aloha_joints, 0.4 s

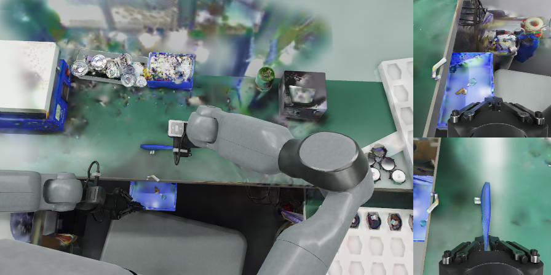R joints 20 68 -96 83 48 -22 -26, 443 34 11, 1 34 -94, 97 22 9, 11. L joints 20 -33 74 -99 -30 8 8, 248 87 -51, 12 -63 -77, -98 -19 0, 2. Camera 132 -136 1184, 30 7 -95, 23 -97 0
[0.350, -0.575, 1.289, -1.734, -0.519, 0.131, 0.142, 0.03, 0.353, 1.189, -1.671, 1.441, 0.832, -0.389, -0.448, 0.12]

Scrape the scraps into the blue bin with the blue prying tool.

[0.350, -0.575, 1.289, -1.734, -0.519, 0.131, 0.142, 0.00, 0.352, 1.132, -1.684, 1.587, 0.834, -0.454, -0.365, 0.00]
